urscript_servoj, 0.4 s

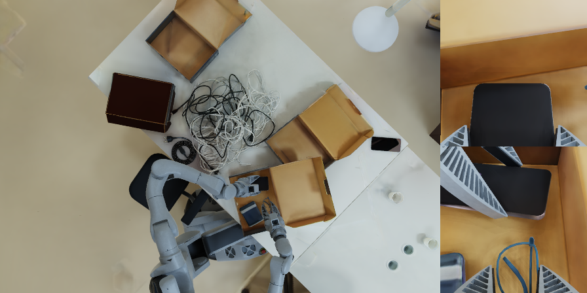R joints -19 -31 -80 -93 35 -43 42, 241 122 49, 1 59 -81, 100 0 1, 40. L joints 92 67 5 -131 -98 52 43, 227 249 38, 57 -13 -81, -23 -97 -1, 77. Base. Camera 112 486 2033, -1 1 -100, 95 -30 -2
servoj([-0.3376, -0.5395, -1.3952, -1.6283, 0.6193, -0.7528, 0.7247]) # right
rq_move(170) # right
servoj([1.6065, 1.1755, 0.0876, -2.2781, -1.7116, 0.9010, 0.7549]) # left
rq_move(92) # left
set_base([0.000, 0.000, 0.0000])

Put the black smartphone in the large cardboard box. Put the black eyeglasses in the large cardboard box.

servoj([-0.3775, -0.5271, -1.3880, -1.5993, 0.5743, -0.7308, 0.7327]) # right
rq_move(213) # right
servoj([1.6107, 1.1456, 0.0953, -2.2671, -1.6727, 0.9101, 0.7417]) # left
rq_move(128) # left
set_base([0.000, 0.000, 0.0004])
